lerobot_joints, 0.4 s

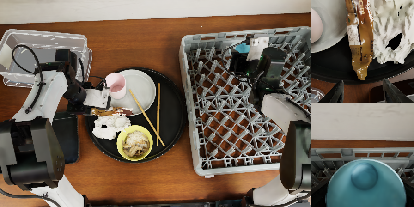R joints -7 101 53 22 -7 -4, 497 -281 153, 90 3 -43, 4 -100 0, 75. L joints 4 109 79 -60 9 100, 347 244 77, -1 -17 -99, -99 12 -1, 49. Camera 32 28 894, 36 -1 -93, -4 -100 -1
{"right_j1.pos": -6.7, "right_j2.pos": 101.4, "right_j3.pos": 52.8, "right_j4.pos": 22.3, "right_j5.pos": -7.3, "right_j6.pos": -3.9, "right_grip.pos": 81, "left_j1.pos": 4.1, "left_j2.pos": 109.4, "left_j3.pos": 78.7, "left_j4.pos": -60.1, "left_j5.pos": 8.9, "left_j6.pos": 99.6, "left_grip.pos": 53}

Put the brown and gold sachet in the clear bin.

{"right_j1.pos": -6.6, "right_j2.pos": 101.4, "right_j3.pos": 52.4, "right_j4.pos": 22.9, "right_j5.pos": -7.3, "right_j6.pos": -3.8, "right_grip.pos": 100, "left_j1.pos": 5.1, "left_j2.pos": 111.4, "left_j3.pos": 75.2, "left_j4.pos": -54.9, "left_j5.pos": 9.0, "left_j6.pos": 100.4, "left_grip.pos": 52}
